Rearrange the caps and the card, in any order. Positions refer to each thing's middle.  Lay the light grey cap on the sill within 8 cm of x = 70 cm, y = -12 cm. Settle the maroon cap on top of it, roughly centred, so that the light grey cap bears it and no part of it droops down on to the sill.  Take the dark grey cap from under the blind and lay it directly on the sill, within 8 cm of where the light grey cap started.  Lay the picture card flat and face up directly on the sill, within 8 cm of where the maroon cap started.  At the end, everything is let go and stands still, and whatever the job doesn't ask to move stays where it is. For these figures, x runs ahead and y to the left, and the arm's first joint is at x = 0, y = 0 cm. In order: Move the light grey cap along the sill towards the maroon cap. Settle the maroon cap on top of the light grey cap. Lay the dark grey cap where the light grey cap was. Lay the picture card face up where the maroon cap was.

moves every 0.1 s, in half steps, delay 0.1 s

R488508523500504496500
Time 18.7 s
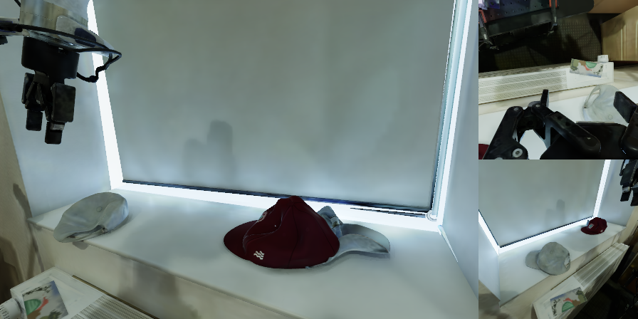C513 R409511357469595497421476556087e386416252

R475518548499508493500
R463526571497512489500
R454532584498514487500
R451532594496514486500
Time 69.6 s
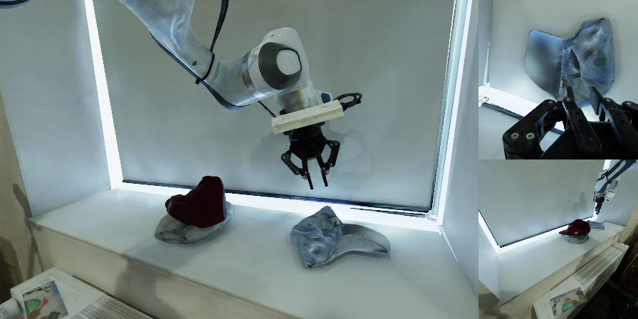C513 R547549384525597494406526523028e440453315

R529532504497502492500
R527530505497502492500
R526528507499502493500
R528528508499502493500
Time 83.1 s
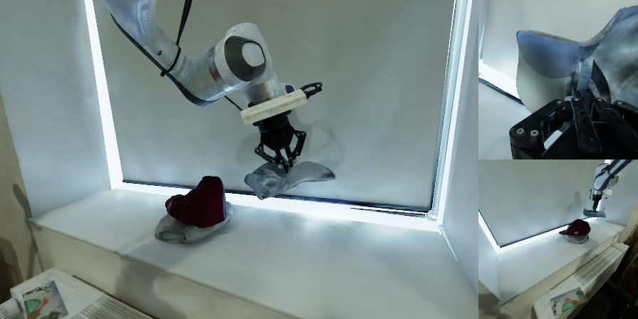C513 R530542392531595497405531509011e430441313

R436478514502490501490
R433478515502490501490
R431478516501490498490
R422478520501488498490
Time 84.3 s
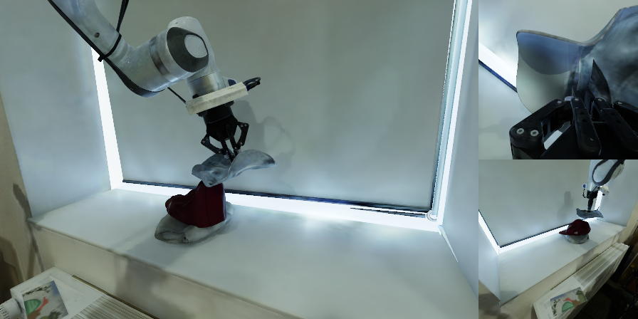C513 R495536403530595504405530487011e415429307

R441486521
R439488522503494499490
R436488523504494497490
R427490527504492497490
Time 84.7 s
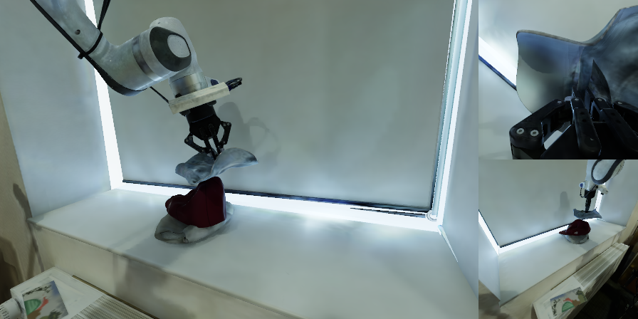C513 R483535406529595506407530481011e412427306

R443490522
R440490525503496499490
R437490526503494499490
R428492530503492499490
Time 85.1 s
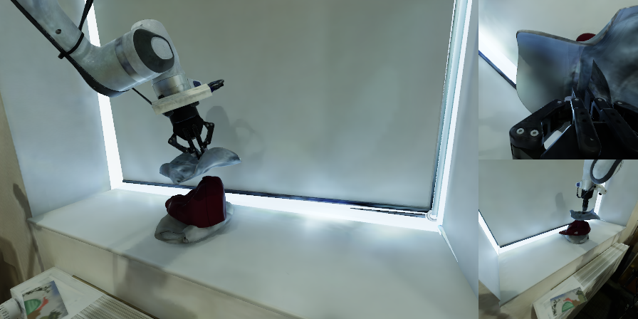C513 R473535409529595507408530476011e409426305

R444492525
R441492526503496499490
R440494527503494499490
R430496531504492500490
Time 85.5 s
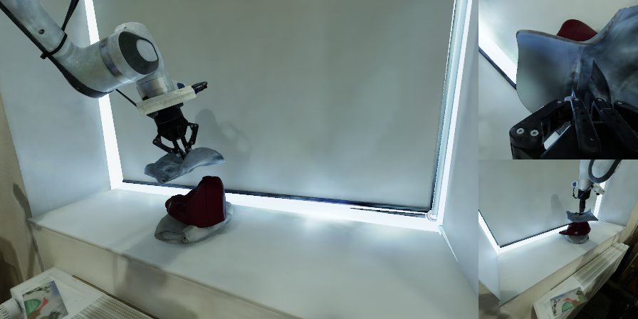C513 R461535413528595509410530469011e406425304

R445496528504496500490
R442496528504496500490
R439498529504494497490
R430500533504492497490
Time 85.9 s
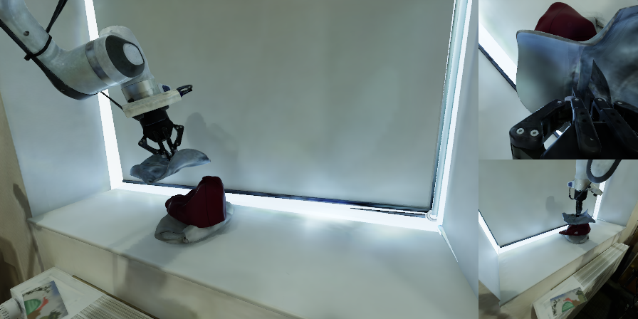C513 R450536417527596511412530463011e403425305

R445498528
R443500531504496500490
R440502532504494500490
R431506536504494500490
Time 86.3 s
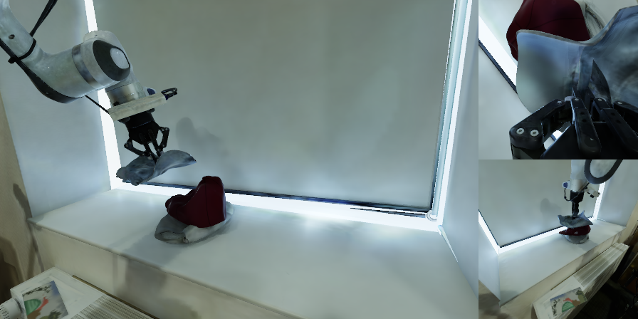C513 R438537420527595513415530457011e401425305

R447506531
R444510534503496499490
R441516539503494499490
R433522546502492501490
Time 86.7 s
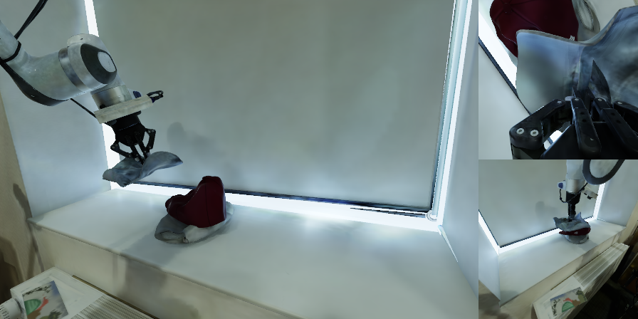C513 R428538422526595515418530452011e399425306

R448520543
R447524545504496502490
R444528550504496500490
R435532554504494500490
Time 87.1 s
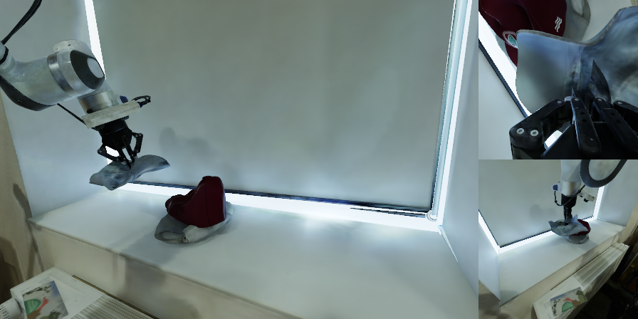C513 R417541425525595517421530446011e397426308

R449526550
R447530553504496502490
R447534558504496502490
R438540562504496502490
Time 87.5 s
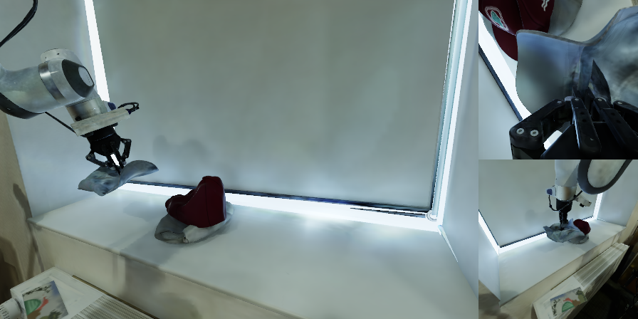C513 R408545427524595518424530442011e396427311

R452534556
R450542557502498501490
R450548560503496499490
R442558562504496500490
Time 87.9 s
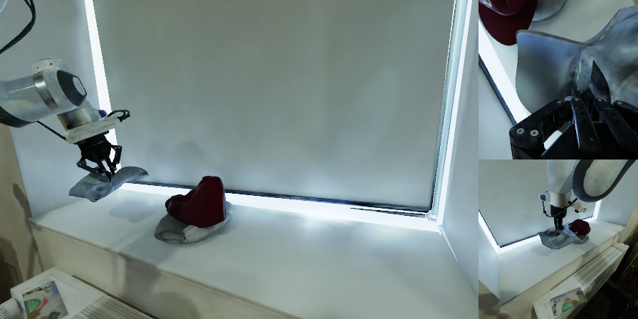C513 R398550430523595519427530438011e394430315

R457548556
R460558554504500502490
R465566554504500502490
R464572556504500502490
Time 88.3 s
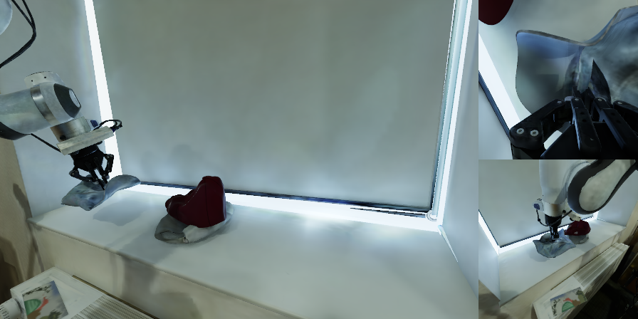C513 R389559433521595521431530434011e392435321

R470564552
R481562549503504499490
R494556546503504499490
R501550546505506498490
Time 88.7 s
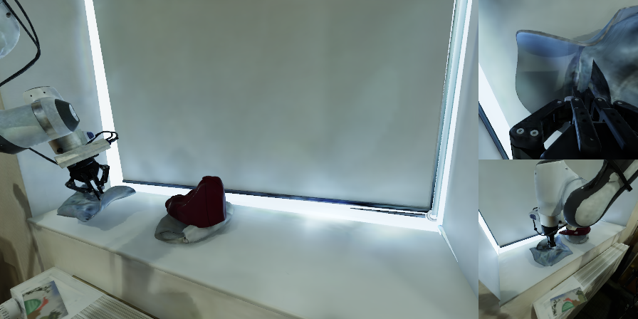C513 R383568435520596521433529432011e391439326

R504546543505506498490
R505540541504506500490
R505534539504506500490
R505530539504508500490
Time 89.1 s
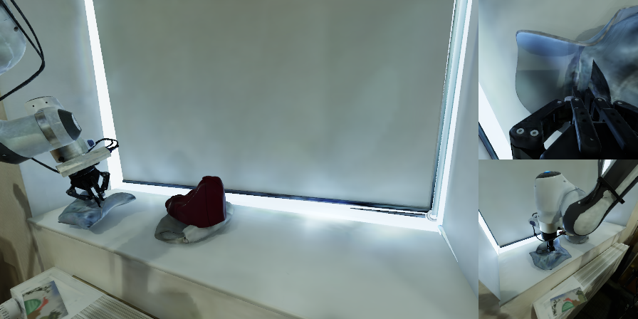C513 R382573435520596521433529431011e390443329

R506528537505508498490
R506526537504508497490
R506528537504506497490
R506522535504506500490
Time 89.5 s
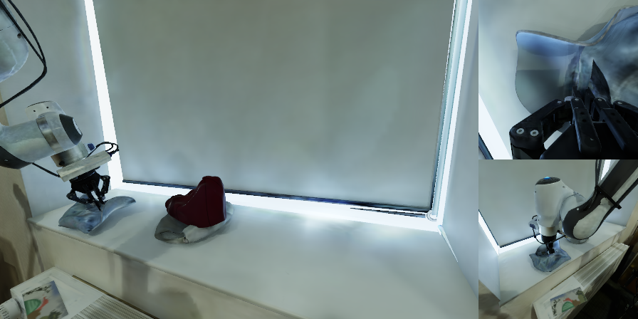C513 R382576436520596521433529431011e390444330

R508516536504508500490
R511512535505508498490
R511510535504508497490
R512508533504508497490
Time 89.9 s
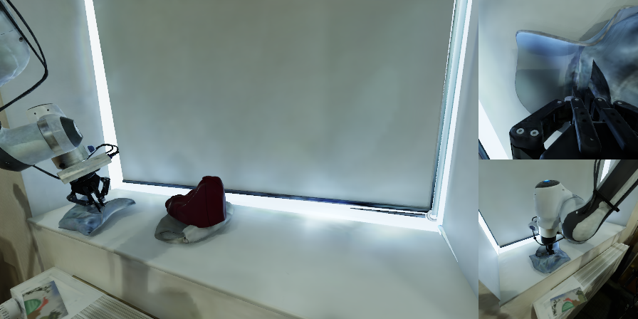C513 R381577436520596521434529431011e390445331

R510510532503508499490
R509508530503506499490
R507506522
R504500514
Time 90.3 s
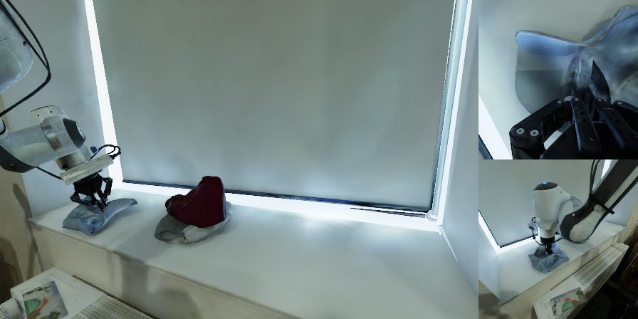C513 R382578439520595522432530433011e390447333

R502496505
R500494500
R500496496
R501498494
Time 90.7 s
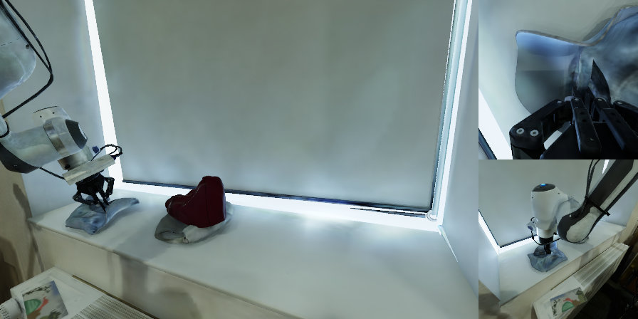C513 R382579441521595523432530434011e389448334

R501498494
R503498495
R500498496
R500496496
R500496496
R500496496
R500496496
R500496496
R500496496
R500496496
R500496496
R500498496
R500498496
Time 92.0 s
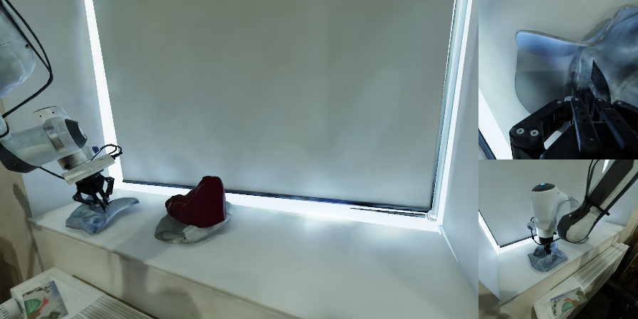C513 R383578441521595522432530434011e389448334

R500500496
hold
hold
hold
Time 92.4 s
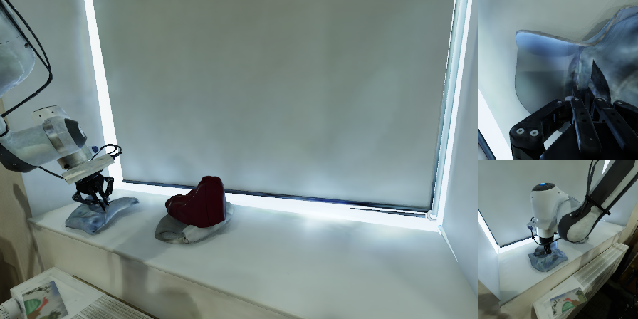C513 R383578440521595522432530434011e389448333

hold
hold
R500500500500500500515
R500500500500500500515
R500500500500500500515
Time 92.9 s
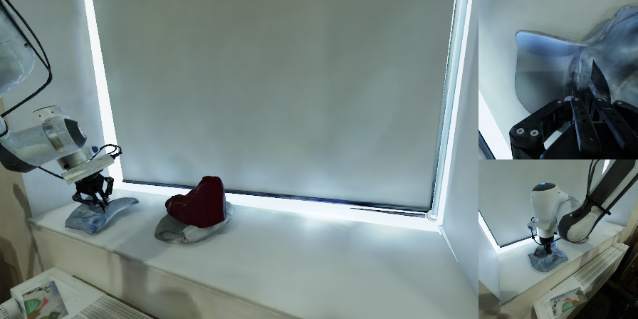C513 R383578440521595522432530434020e389448333

R500500500500500500506
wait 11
R493476492
R487450482
R477422449495500504500
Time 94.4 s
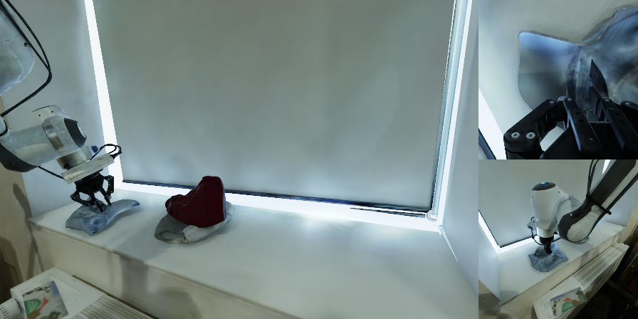C513 R382577440521595522432530434026e389447332

R469402418494500508500
R468414397490498511500
R474432387488496510500
R478452382488496510500
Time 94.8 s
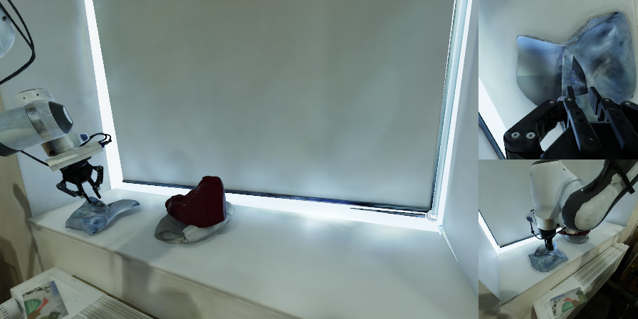C513 R377565430518596519431527433026e390437324

R486472411491496509500
R487490414490496511500
R487500414490496511500
R481508407489496512500
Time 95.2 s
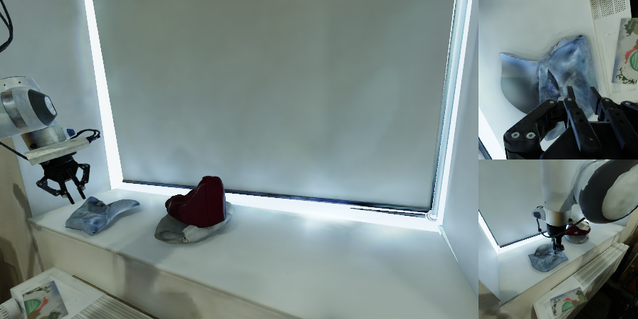C513 R375563416515598514431521431026e390430315

R484504431493498512500
R483514434496498512540
R484524435496496512540
R481536429495496513540
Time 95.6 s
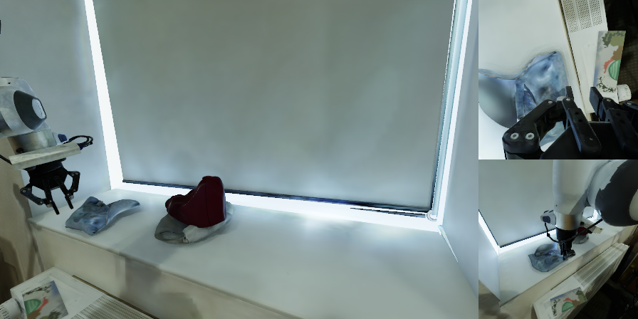C513 R373566405512599509431515429039e390427312

R483528446498498512540
R486536454498498512539
R487544457498498512529
R486556454498498512520
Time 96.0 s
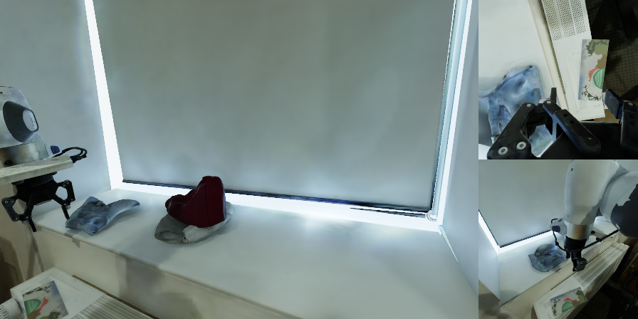C513 R371572396509599505431510428072e390427311

R485548467499498511510
R485560476499498511500
R487572482499498511500
R487586482499498511500
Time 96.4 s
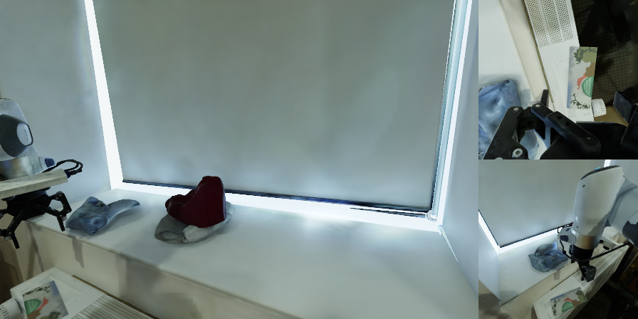C513 R369580387505600502431505427087e391429313

R491572491501498507500
R491580495501500507500
R489584499
R488594498502500505500
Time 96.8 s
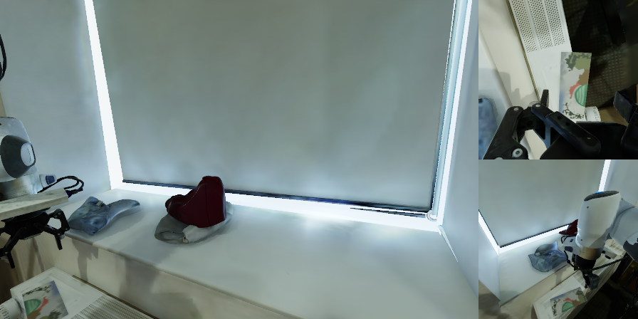C513 R369591382502600500432502427087e391433319

R487578502
R489584508
R490590515
R492596520
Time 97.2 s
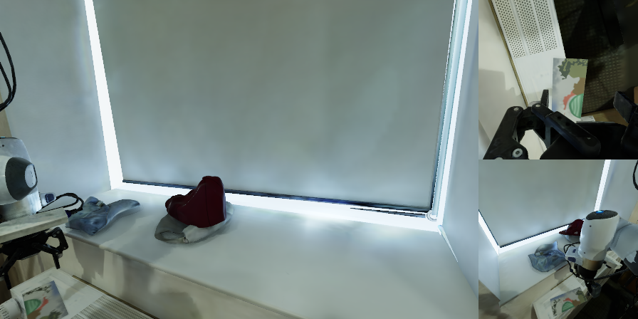C513 R368601378501600499433500426087e390440326

R491584522
R491580525
R494572529504502502500
R496564529
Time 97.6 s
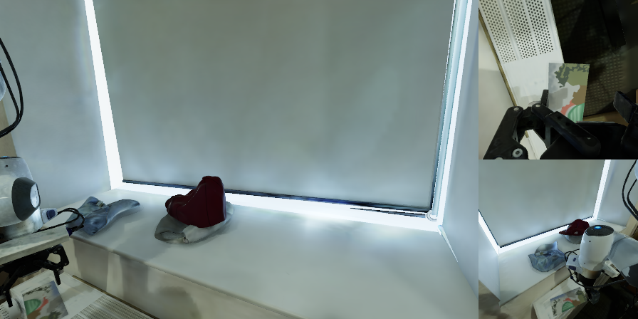C513 R368612377501600498433499426087e387447332

R497558528
R497552528
R495544527
R495540527
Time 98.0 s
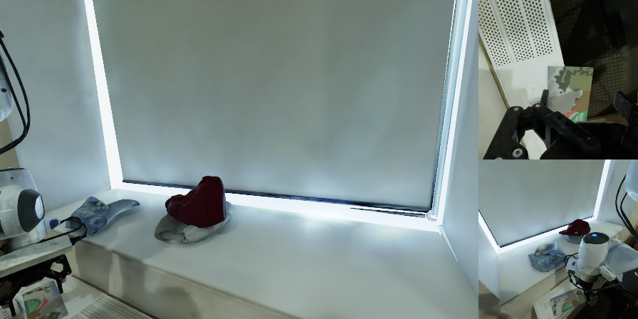C513 R368617377500600498432498426087e386452336

R496536525
R498536526
R499536524
R499532524
